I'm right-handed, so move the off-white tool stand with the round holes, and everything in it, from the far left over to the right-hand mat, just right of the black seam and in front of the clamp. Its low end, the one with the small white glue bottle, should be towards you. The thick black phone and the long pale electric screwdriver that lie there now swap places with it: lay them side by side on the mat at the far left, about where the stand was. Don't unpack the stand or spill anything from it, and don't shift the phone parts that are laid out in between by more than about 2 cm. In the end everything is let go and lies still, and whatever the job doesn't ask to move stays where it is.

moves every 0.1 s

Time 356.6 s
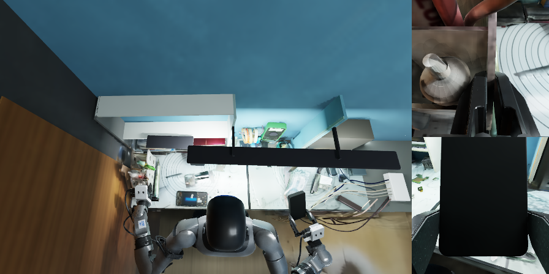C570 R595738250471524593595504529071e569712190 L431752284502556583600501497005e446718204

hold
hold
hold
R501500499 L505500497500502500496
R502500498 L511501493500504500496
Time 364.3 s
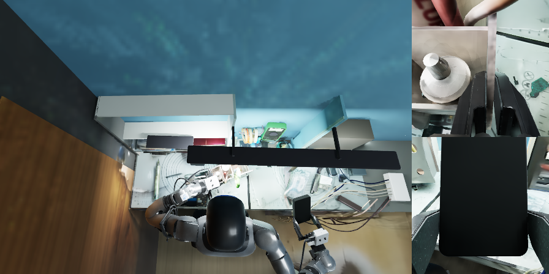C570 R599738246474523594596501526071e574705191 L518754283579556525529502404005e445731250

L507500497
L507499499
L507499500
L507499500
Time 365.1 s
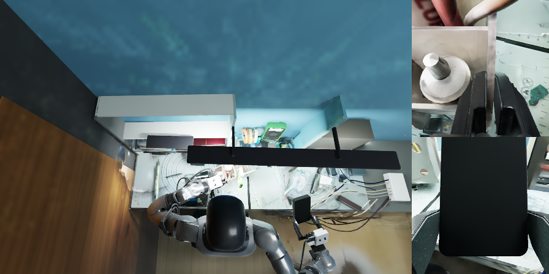C570 R599738246474522594596501526071e574704192 L521753284579555525529501404005e446732252

L504500499
L503500499e499496505
L503499499e499496505
L503499498
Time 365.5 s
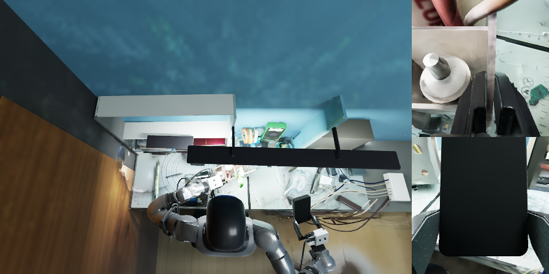C570 R599738246474522594596501526071e574704192 L521754284579556525530501405005e446732253

L504498499
L502498500
L501499500
hold
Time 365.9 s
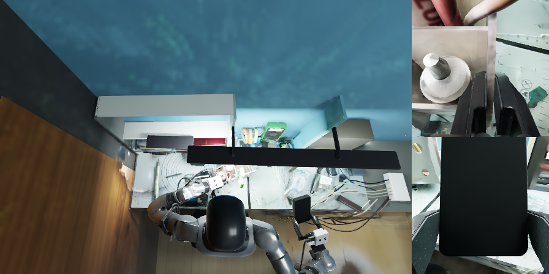C570 R599738246474522594596501526071e574704192 L522753283580555525529501404005e447732254

hold
hold
hold
L510501497500498500496
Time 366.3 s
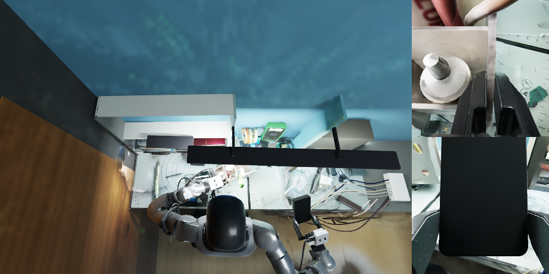C570 R599738246474522594596501526071e574704192 L522753284579556525529502404005e448733254

L521502495500496500496
L531504490500495500496
L534507487499494502496
L532508488499494503496
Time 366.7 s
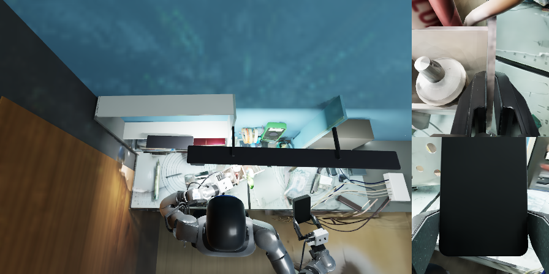C570 R599738246474522594596501526071e574704192 L534753281579553531536501407005e459740257

L532509489499494503496
L533511491500492504496
L533510491500493503496
L528512493501491503496
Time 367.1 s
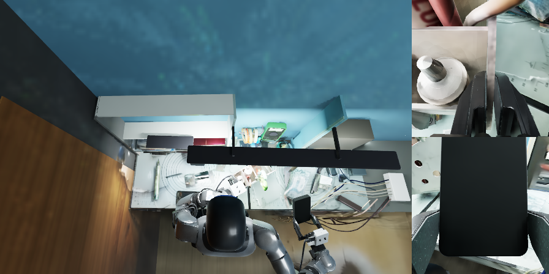C570 R599738246474522594596501526071e574704192 L547754279576554537544500410005e475746257

L521514496501490504496
L520511496500491503496
L515506497501494501496
L512506497501494501496
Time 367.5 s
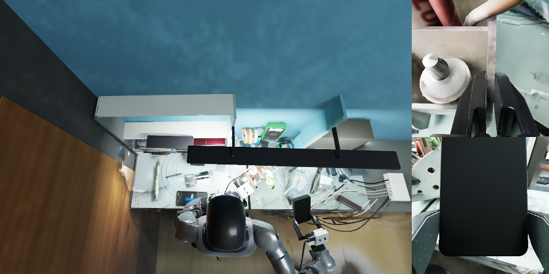C570 R599738246474522594596501526071e574704192 L552757279570555545553501415005e483748254

L510506497501495501496
L510502495
L506504495
L504505495
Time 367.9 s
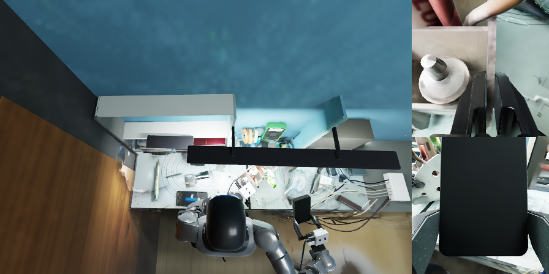C570 R599738246474522594596501526071e574704192 L554760280567556549558503419005e485749252

L504505494
L503504494
L503504494
L503505494500501500496
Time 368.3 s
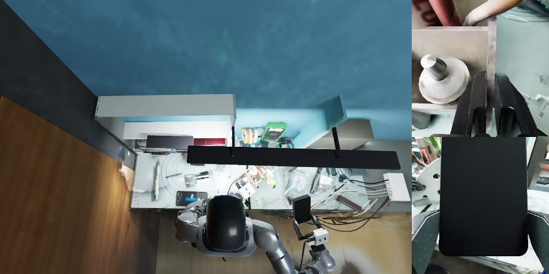C570 R599738246474522594596501526071e574704192 L554761279567556549558503418005e484749252

L503504494
L503502494
L503502494
L503502494
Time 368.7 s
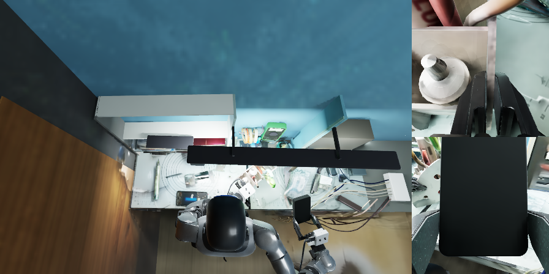C570 R599738246474522594596501526071e574704192 L555762280567555550559502419005e484749252

L502502493
L502502493
L502502494
L501502495
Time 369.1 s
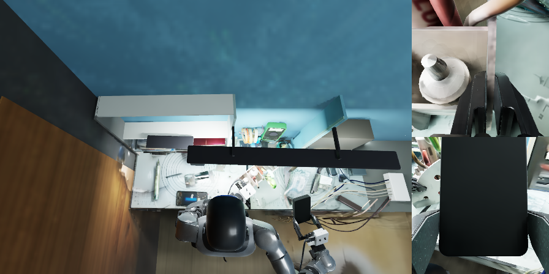C570 R599738246474522594596501526071e574704192 L555762279567555550559503419005e485749252

L500502496
L500502497
L500501498
hold
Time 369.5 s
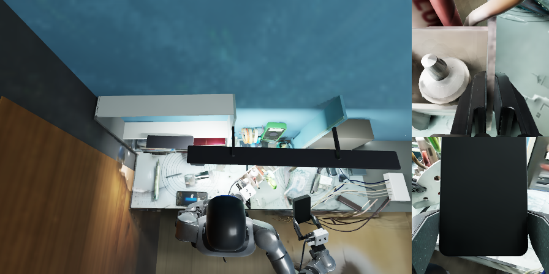C570 R599738246474522594596501526071e574704192 L555762278567555549558503418005e485749252

hold
hold
hold
L499501500499500501514
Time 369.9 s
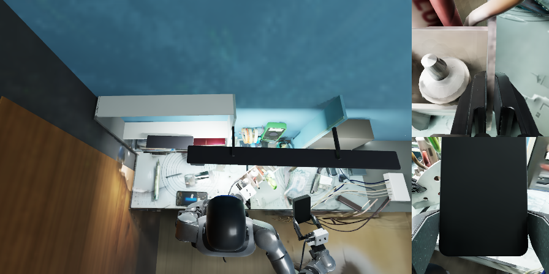C570 R599738246474522594596501526071e574704192 L555762278567555549558503418006e485749252

L499501501499500501510
L499500501500500500507
hold
L497497500500503501500
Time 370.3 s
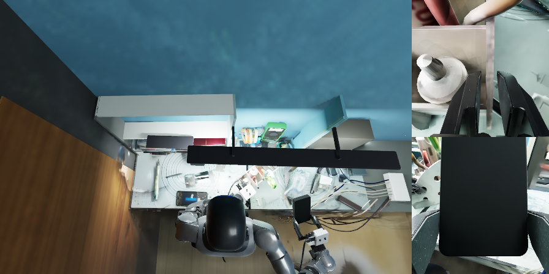C570 R599738246474522594596501526071e574704192 L555762278567556548557503418014e484749252

L494494497499507502500
L488488495499513503500
L483485493499517503500
L477484496499520503500
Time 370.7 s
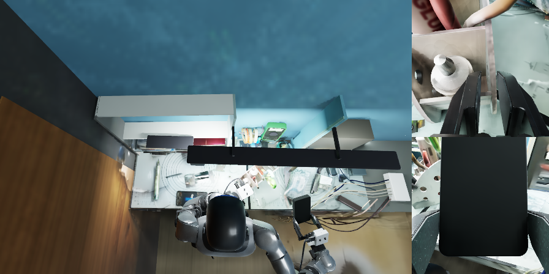C570 R599738246474522594596501526071e574704192 L552759277571558539546503411014e482748255

L473485499498522502500
L474491511499518500496
L476497521499513498500
L480499529499510496495
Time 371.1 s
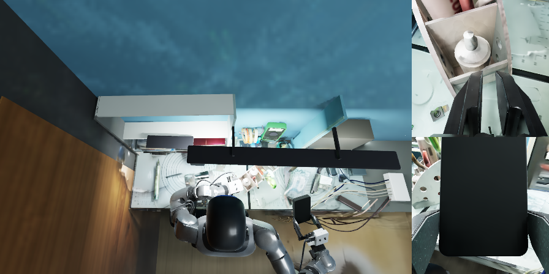C570 R599738246474522594596501526071e574704192 L541757280577561519523501403010e467740264

L481499533501509496500
L485505536501510496492
L488510540502510496494
L499518536502508496500
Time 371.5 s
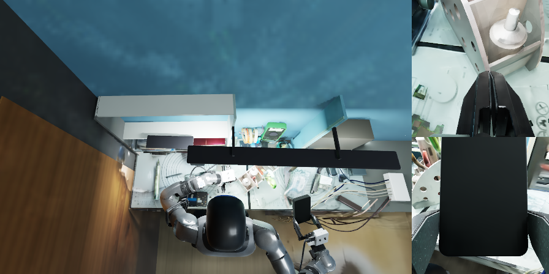C570 R599738246474522594596501526071e574704192 L536760288581558508511499401000e459733267

L508523530503506496500
L510519522503504497500
L506513519503502499500
L501505514503500500500
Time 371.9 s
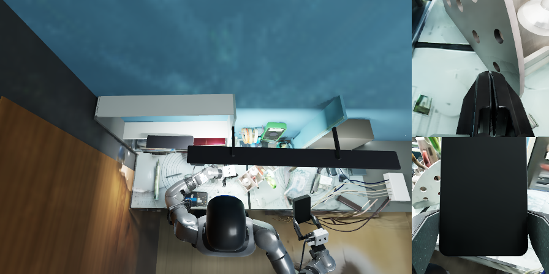C570 R599738246474522594596501526071e574704192 L539767294583555502503499400000e464735268

L499500511503499500500
L498497509503499500500
L498496509
L499496509
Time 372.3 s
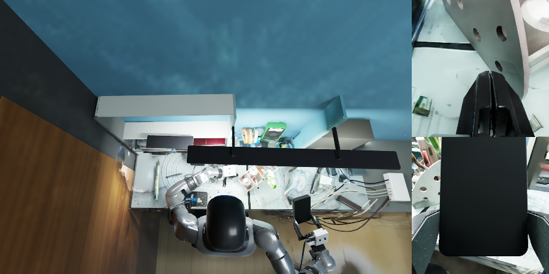C570 R599738246474522594596501526071e574704192 L540769294583555502502499400000e464735268

L499495509
L499496507
L499497505
L499498504
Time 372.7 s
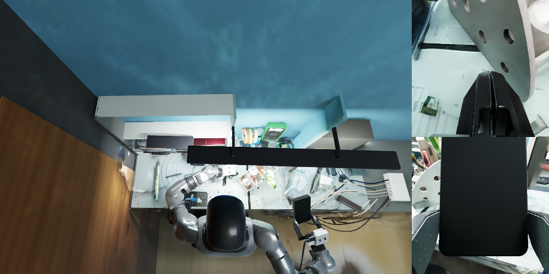C570 R599738246474522594596501526071e574704192 L539768296583555503503501400000e464734269

L499499502
hold
hold
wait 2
L501499495
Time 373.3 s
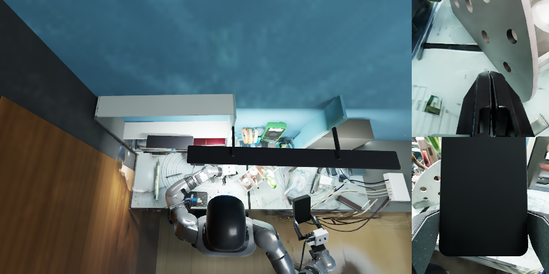C570 R599738246474522594596501526071e574704192 L539767296583555504503502400000e464734269

L503497491
L507498483
L510499478
L512500473
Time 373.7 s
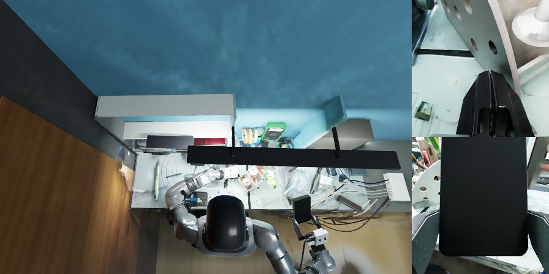C570 R599738246474522594596501526071e574704192 L541766293583555506505504400000e464735268

L512501469498502500500
L509502465498503500500
L506502464498504500500
L503502464498504500500
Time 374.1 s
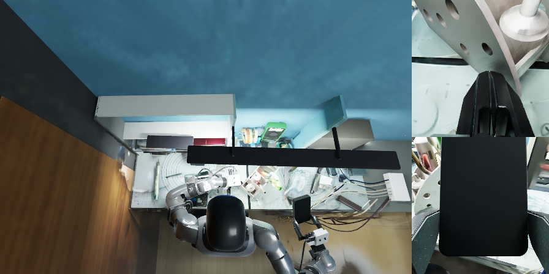C570 R599738246474522594596501526071e574704192 L544766283584555505503504400000e464738265

L502501464498504500500
L507501465498504500500
L511502466499504501500
L518503472499505501500
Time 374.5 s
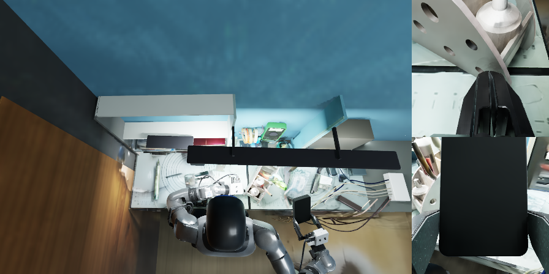C570 R599738246474522594596501526071e574704192 L547766273584554501500503400000e466740263

L523503476499505501500
L526504485499505501500e528509499
L526505491499504502500
L523505494499503502500
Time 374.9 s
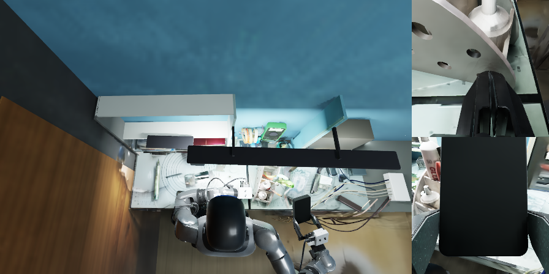C570 R599738246474522594596501526071e574704192 L557765269584554496494502400000e475742264

L520505496500502502500
L514505495
L511504494500503502500
L506503495
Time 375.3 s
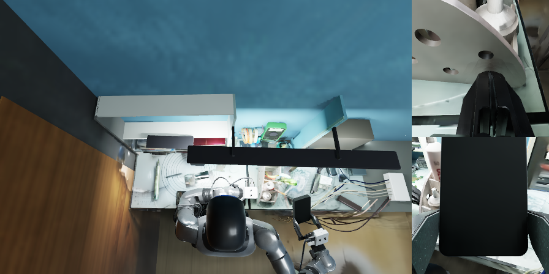C570 R599738246474522594596501526071e574704192 L562766269583555496493502400000e480742264

L503502495
L501502494
L501501494
L501501495
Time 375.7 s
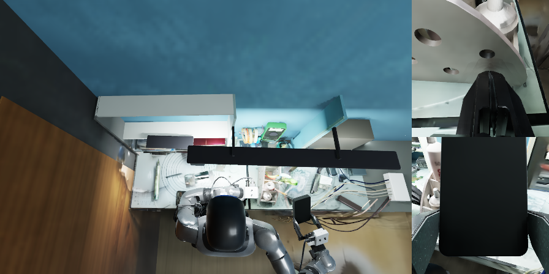C570 R599738246474522594596501526071e574704192 L562766269583555495493502400000e481742265

L501501494
L501500496
L501500497
L501500497
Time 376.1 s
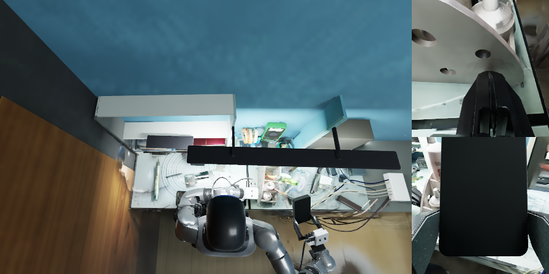C570 R599738246474522594596501526071e574704192 L563766268583556494492502400000e481742265

hold
hold
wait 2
R488498503501495501490 L491496501499499500514
R476495506502489502490 L482491502500499500509
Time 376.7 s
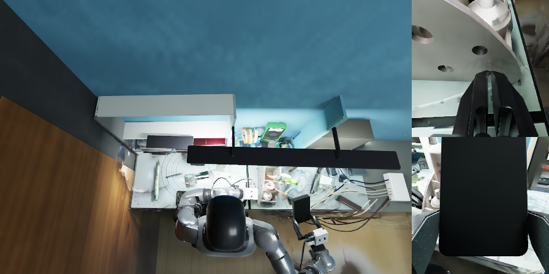C570 R598737247472522593596501529071e574704191 L561766268583556494492502400007e479742265

R457492510504481503490 L466483505500500500522
R445491513505475504490 L455478507500501501516
R438490515506472504490 L448478509500504503522
R437489514505472505490 L448479508500506504514
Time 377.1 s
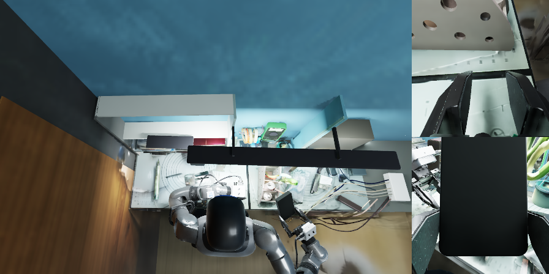C570 R580734251446515583584503554071e574703191 L544761270580559493490502401033e465738265

R436489514505472505490 L446483512501507506519
R436489514505472505490 L446484512502507507513
R436489514505472505490 L447484514502507507518
R436489513505471505490 L448483514502507507513
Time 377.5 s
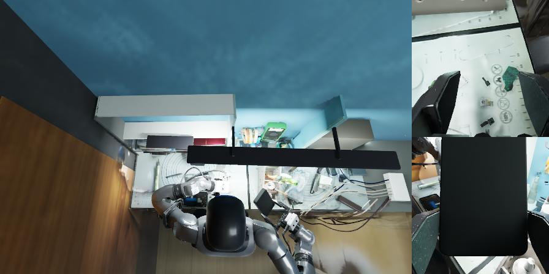C570 R561730255424508564564503576071e577702193 L526757273573567488483502402053e451727265

R436494514503472503490 L448484515502507507518
R437499514502473500490 L449484515503507506513e474471479
R443514515497478491490e522523529 L454486516503505505514e481477480
R450527515493482483490e523521536 L459488517504504505509
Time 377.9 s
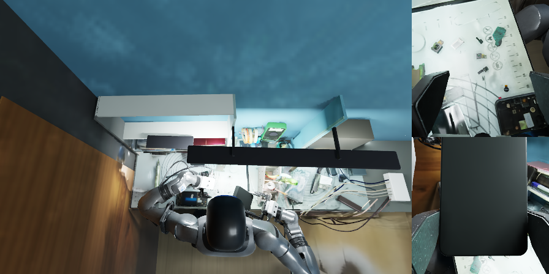C570 R538731262407510534534500594071e586709204 L506753276565574481473499404076e441716257

R465540514490490476490 L470490515504503504508
R478546511488495472490 L478493512503502503500
R487546510489500473490 L487496509
R489543509491500474490 L492497507
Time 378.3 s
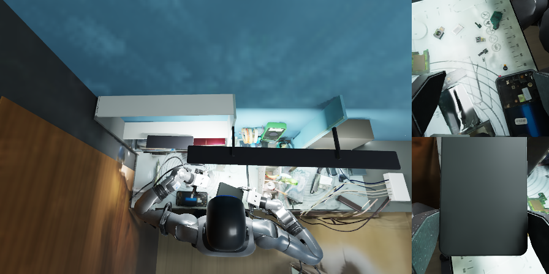C570 R531746268414544526529500596071e592713218 L500751278562576480469500405081e439712255

R490539507491500476490 L495498506
R491537505491499477490 L496498506501497501500
R493534502491499480490 L496498506
R494531500492500483490 L496498506501497501500
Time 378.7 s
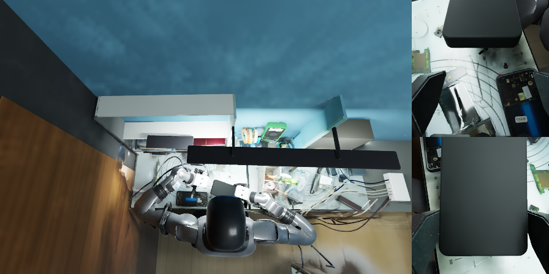C570 R528756272427564523530500596071e593719231 L499751279562576480469501405081e439712255

R495523498494499487490 L497499505
R496515498496499491490 L498499503
R498507498498498495490
R497501499
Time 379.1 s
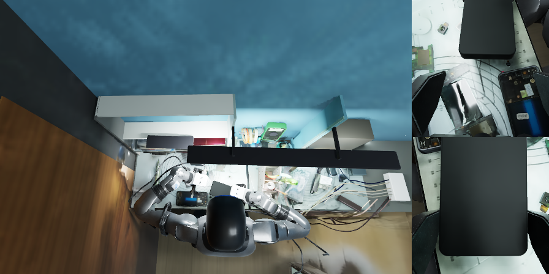C570 R528763271436575518530503595071e590724237 L498751280562577482471501404081e439712255

R496498501
R496497502
R496496501502498501490
R496496501503498501490
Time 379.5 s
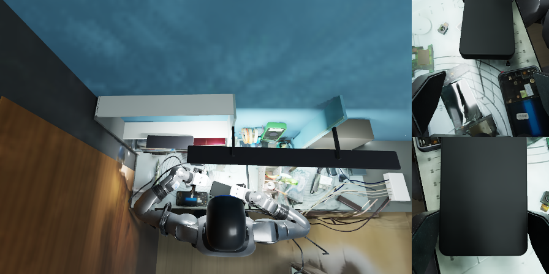C570 R528764271437575518530503595071e590724238 L498751280562577482471501404081e439712255

R496497501
R497497502
R499498502
hold
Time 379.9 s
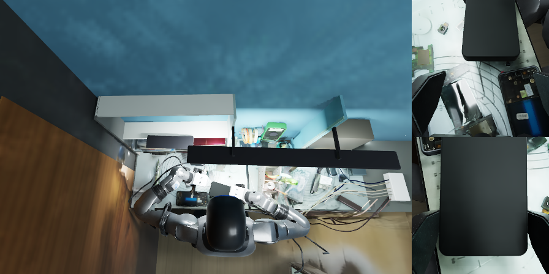C570 R527763271435574517528502596071e590724238 L498751280562577482471501404081e439712255

hold
hold
hold
hold
L506503498
